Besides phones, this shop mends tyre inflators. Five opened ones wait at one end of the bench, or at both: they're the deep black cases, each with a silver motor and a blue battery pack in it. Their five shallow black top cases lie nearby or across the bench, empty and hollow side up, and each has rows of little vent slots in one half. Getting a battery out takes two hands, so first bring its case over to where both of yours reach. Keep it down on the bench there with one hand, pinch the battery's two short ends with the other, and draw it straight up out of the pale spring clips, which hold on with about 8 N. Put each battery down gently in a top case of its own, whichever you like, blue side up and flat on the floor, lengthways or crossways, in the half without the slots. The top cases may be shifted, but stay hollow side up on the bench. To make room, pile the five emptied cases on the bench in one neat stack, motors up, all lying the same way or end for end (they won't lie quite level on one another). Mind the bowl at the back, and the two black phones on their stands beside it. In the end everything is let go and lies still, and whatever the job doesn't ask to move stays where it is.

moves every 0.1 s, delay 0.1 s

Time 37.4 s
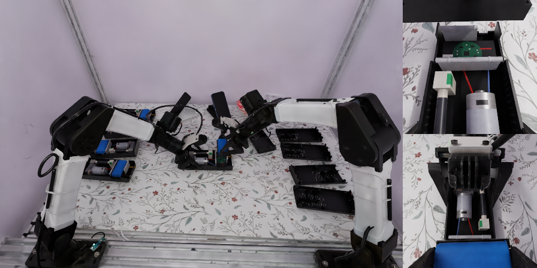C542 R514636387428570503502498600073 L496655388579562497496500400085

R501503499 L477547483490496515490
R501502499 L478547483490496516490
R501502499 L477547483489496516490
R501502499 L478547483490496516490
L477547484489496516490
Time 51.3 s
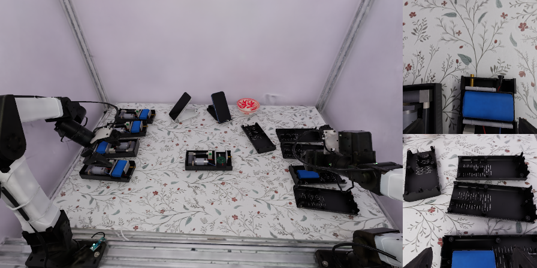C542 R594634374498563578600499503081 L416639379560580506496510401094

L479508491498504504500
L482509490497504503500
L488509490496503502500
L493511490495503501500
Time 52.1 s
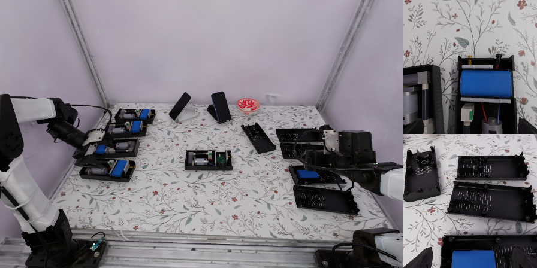C542 R594634374498562578600499503081 L410640378557582507494513401094

L498517491494502500500
L499514492495502500500
L499512492495502500500
L499511491495502500500
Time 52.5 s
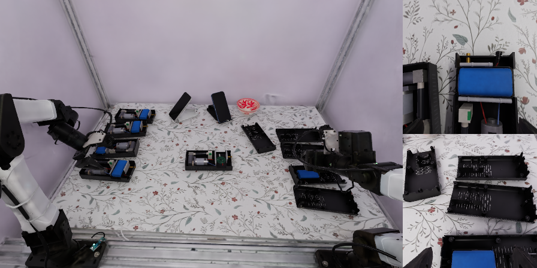C542 R594634374498562578600499503081 L409642378557582507494512401094

L499510491495502500500
L499510491495502500500
L499509491495501500500
L500506493496501500500
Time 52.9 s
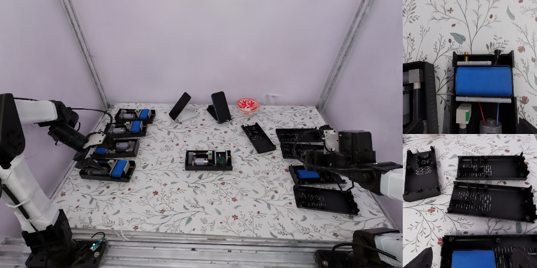C542 R594634374498562578600499503081 L409644377557582505493511401094

L500502495
L501499497
L501499497
L501499498
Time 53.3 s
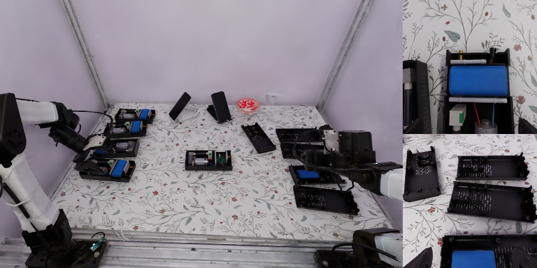C542 R594634374498562578600499503081 L409645376557582503492509401094

hold
hold
hold
hold
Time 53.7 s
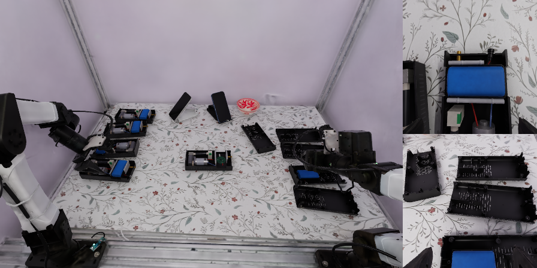C542 R594634374498562578600499503081 L409645376557582502492508401094

L501504500498500499500
L501509500496501499500
L502515498493501498500
L502517497493501498500
L502511499495500499500
L501508500497500499500
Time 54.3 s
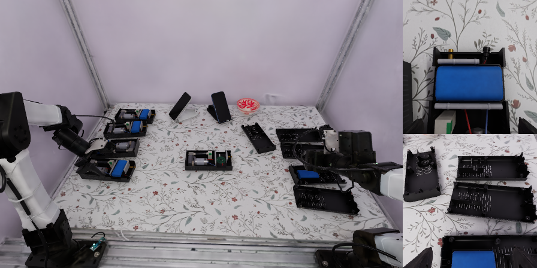C542 R594634374498562578600499503081 L410650374559581495492499400094

L501507500497500499500
L501509499496500499500
L501510499496500499500
L501509502500500500500
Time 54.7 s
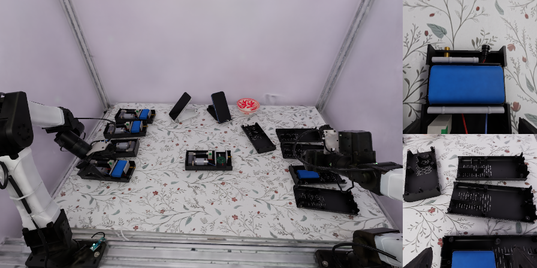C542 R594634374498562578600499503081 L410653374559580492492497400094

L500508504503500501500
L499508506506500501500
L499506506505500501500
L499504506505500501500
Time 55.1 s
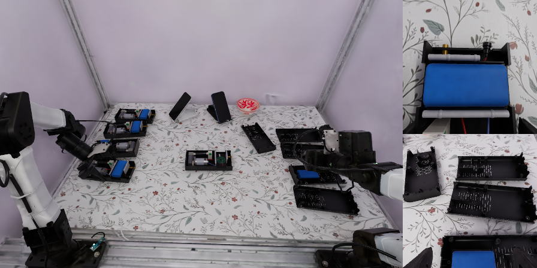C542 R594634374498562578600499503081 L410655373560580492492496400094

L499501506504500501500
L499501505504500501500
L500500505503500501500
L500500504503500501500
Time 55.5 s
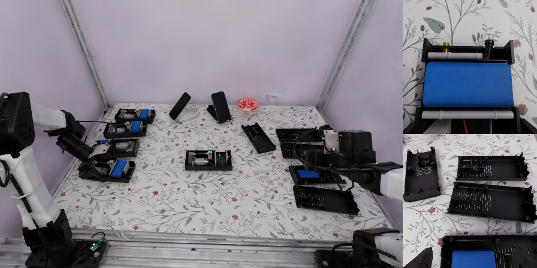C542 R594634374498562578600499503081 L410656374559580493492498400094

L500499504
L499499503
L500498502
L500498501
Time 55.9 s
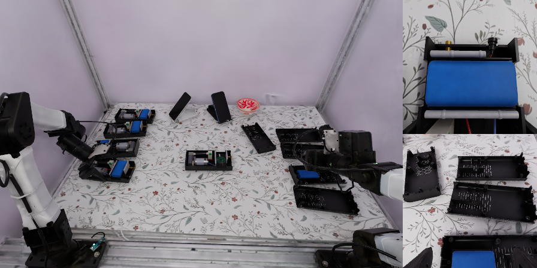C542 R594634374498562578600499503081 L410656375559581495492500400094

L500498501
L499498500
L500498500
L500498500
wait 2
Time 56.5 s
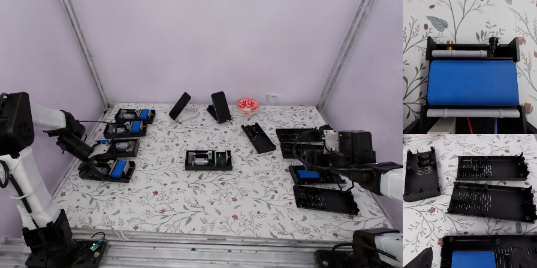C542 R594634374498562578600499503081 L409656375559581496492501400094

hold
hold
L500500500499500500477
L500500500500500500477
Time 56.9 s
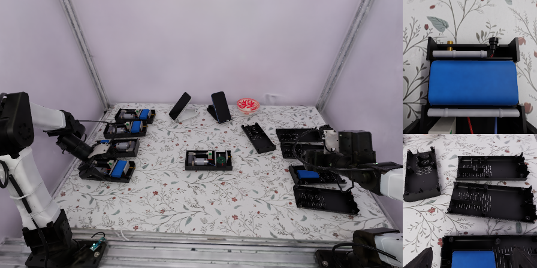C542 R594634374498562578600499503081 L409656375559581496492501400087

L500500500500500500484
L500500500500500500488
L500500500500500500488
L500500500500500500488
R494501498500497500513 L503487501500500498490
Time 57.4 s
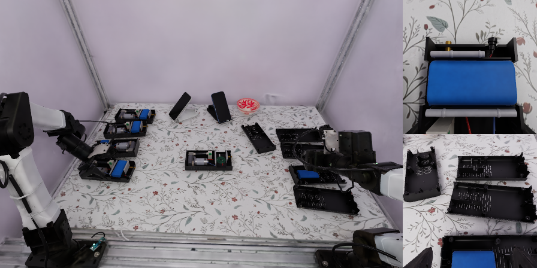C542 R594634374498562578600499503081 L409656375559581496492500400084

R488501497500494500513 L506474501501500497490
R479502495500490500510 L518466497501499497490
R472503492499486500500 L529459495502499496490
R469504491499484499500 L536458494502499496490
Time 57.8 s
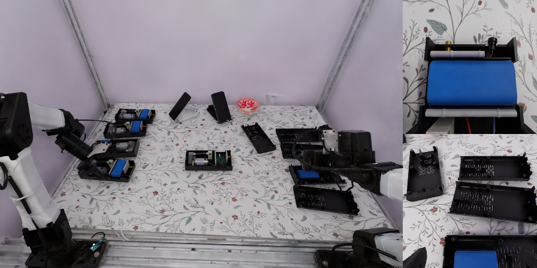C542 R592634374495562578600500506093 L410653374558581496492501400084

R468505490499483499500 L545469489500498495490
R468506488499482499500 L549481484497497493490
R466507487498481499500 L553489483496496492490
R473507488498485499500 L543490492498496492490
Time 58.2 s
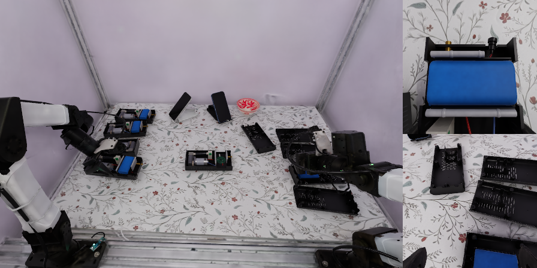C542 R583634372482562576597500523093 L423646369556583495490501401084

R472507488498485498500 L544487499501495492490
R472508488498484498500 L546485501503495491490
R468509487497482498500 L553485497503495491490
R474508489498485498500 L547485497503497490490
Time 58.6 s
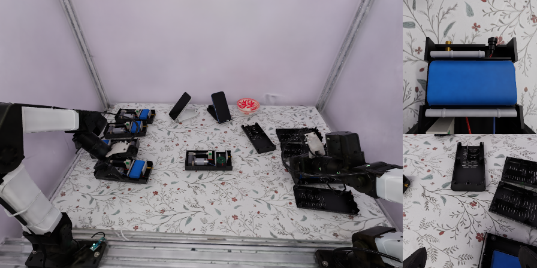C542 R575635370473563573594499535093 L434646366555583495491500400084

R473506489498485499500 L546485499502496490490
R471504490499484499500 L547485501502495490490
R467503489499482499500 L554485499502496490490
R472502491500484499500 L548485498503497490490
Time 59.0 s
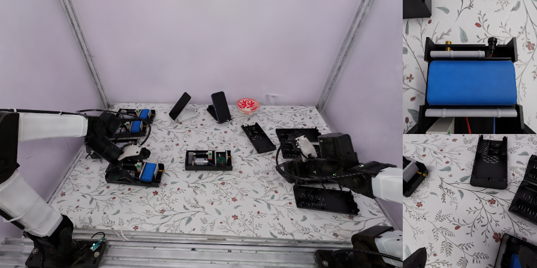C542 R568637367465566567588500547093 L445645362556583495493499400084

R471500491501484500500 L547484500503497491490
R469500491501483500500 L547485501504496491490
R465501490500481499500 L553484500504496492490
R471500491500484500500 L544485502505497492490
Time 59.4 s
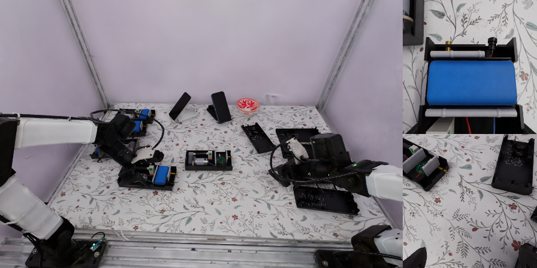C542 R561638365456566561581499559093 L457645358557582495493498400084

R470500491500483500500 L543484504505496492490
R468501489501482500500 L545483505505496492490
R465501488500481499500 L546484505506496492490
R460502485500478499500 L554484501506498492490
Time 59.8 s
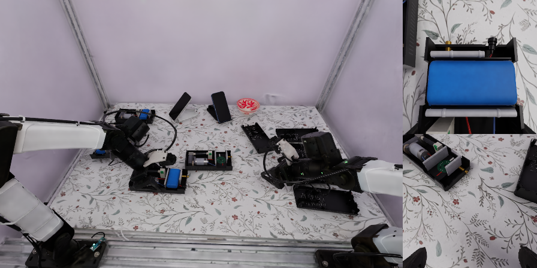C542 R553639363449567554572500569093 L467644354557582495494498400084

R456501485500476499500 L556484503505497491490
R465501487501480500500 L548485509505496492490
R462502485500478500500 L546490512506496491490
R460502483500476500500 L545493516507496490490
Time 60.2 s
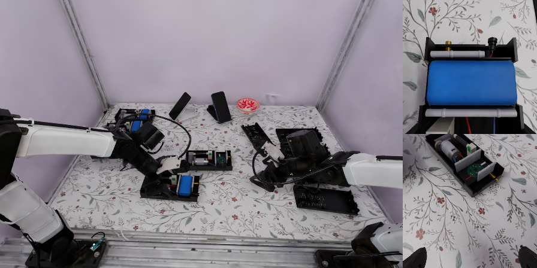C542 R544639361442568544560499580093 L475646349556583494495497400084

R451502481500472499500 L541497518508497489490
R448503479500470499500 L536500517507499489490
R451504477500471499500 L528501518507499490490
R458504477500473499500 L523502517507499490490
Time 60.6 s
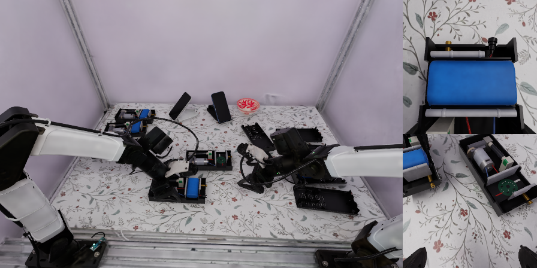C542 R530640359434568530540498591093 L480649350557582497498498400084

R467505478499477499500 L520502514506500491490
R474506479498481498500 L516505510505500493490
R480507480497483498500 L514505509504500495490
R483507480497485497500 L512505508503500496490
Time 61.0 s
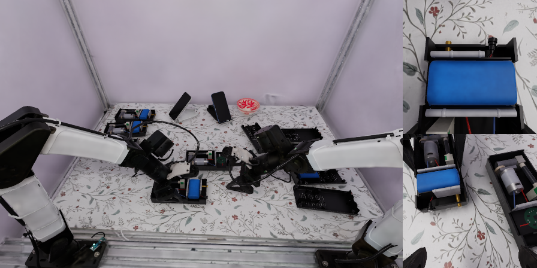C542 R519640356429568518521496598093 L480654351557582498499498400084

R486507480497487497500 L512504507503500496490
R489507481497488497500 L512504506503501496490
R493506482497490498500 L511504506503501496490
R494507483496491498500 L510504505502501497490
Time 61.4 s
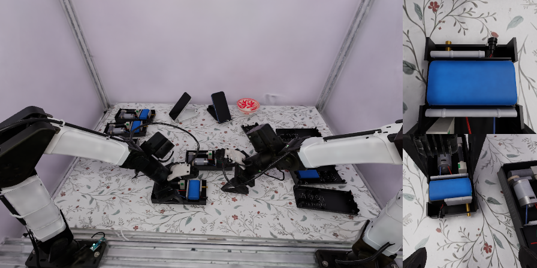C542 R515640355428568513514496599093 L481655351557582498499499400084

R493507483496491498500 L509503504502501497490
R491506483496491498500 L508503504502501497490
R492506482496491498500 L508503503502501497490
R495506483496492498500 L508503503
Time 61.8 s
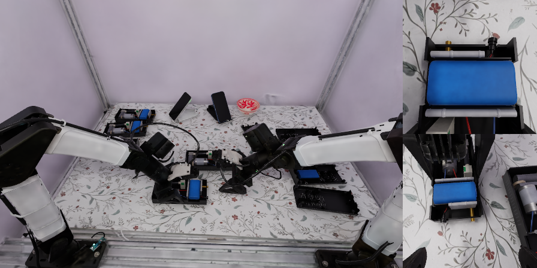C542 R512641355428569510509496599093 L481655352558582499499500400084

R498506484496494498500 L507502503
R500506485496495498500 L506501502
R500506485496495498500 L504501501
R500506485496495498500 L504501501
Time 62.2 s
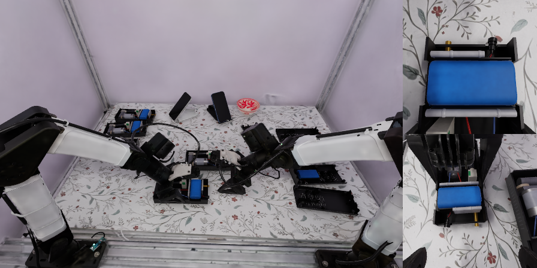C542 R512641354428569509508496600093 L482655352559581500499500400084

R500506485496495498500 L504501501
R500505487497496498500 L503501501
R501503491498497499500 L503501501
R501502495 L503501501
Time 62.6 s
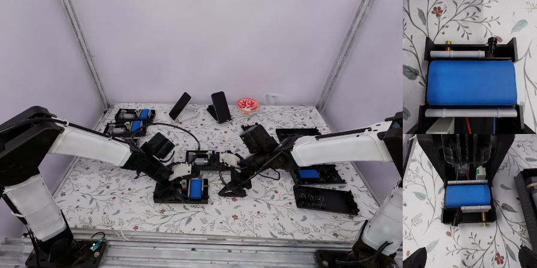C542 R512642351429570504504498600093 L482655352559581500499500400084

R501501498 L503501501
L503501501
L503501501
L503501501
L503501501500500499514
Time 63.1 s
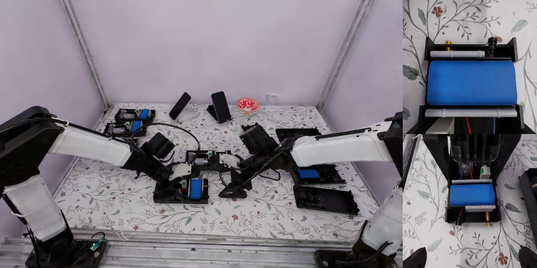C542 R512642350429570503503499600093 L482655352559581500499500400084

L503501500500500499511
L503501500500500500510
hold
L499497500
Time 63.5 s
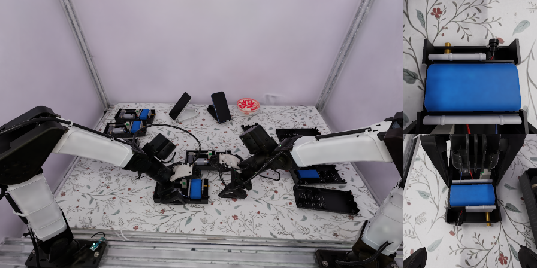C542 R512642350429570503503499600093 L483656352559581500498501400093

L499497500
R499501500 L499494501500499499500
R498501500 L500491502501500499500
R497501501 L500489502502500498500
R497501501 L500488502
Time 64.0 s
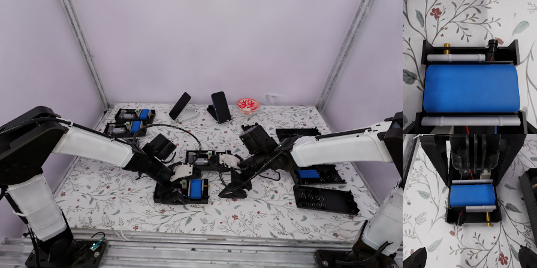C542 R512642350429570503503499600093 L483656352559581500498501400093

R495501502 L497488502502500496500
R492501502 L494489502501500495500
R490501503 L491491501501500493500
R490499504 L492492500500501493500
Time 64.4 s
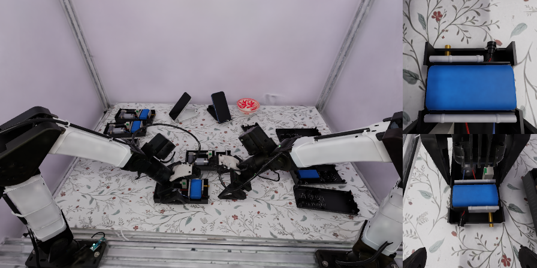C542 R511643349429571501501500600093 L483656352560580500499501400093

R488495507 L493492501501501492500
R486493509502502501500 L495490501501502491500
R484492510502503501500 L495490501502502491500
R484494510502503501500 L494490501502502491500
